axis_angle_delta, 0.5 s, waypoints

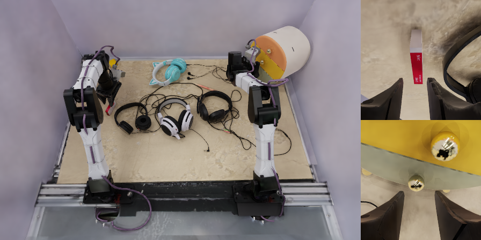R 585 -372 80, 51 -80 -31, -76 -59 28, 40. L 420 354 63, 0 -1 -100, -34 -94 1, 31. Camera -161 15 954, 48 0 -88, -1 -100 0

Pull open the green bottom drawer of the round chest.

right position: 1.2 -1.1 -0.9; rotation: 0.37 0.07 0.93 1.7; gripper: 3.9
left position: -1.0 0.0 -2.4; rotation: 0.12 0.86 0.50 2.5; gripper: 3.0
